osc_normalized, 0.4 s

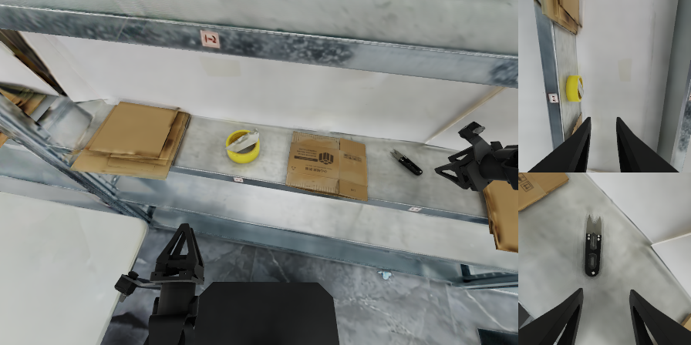R 519 -443 72, 53 20 -82, 58 -80 18, 46. L 336 166 124, 100 3 -1, 1 0 100, 25. Base. Camera 217 23 565, 49 1 -87, 0 -100 0

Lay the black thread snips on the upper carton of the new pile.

[0.112, 0.055, -0.070, 0.096, 0.073, -0.019, 0.05, 0.000, 0.000, 0.000, 0.000, 0.000, 0.000, 0.48, 0.000, 0.000, 0.000]
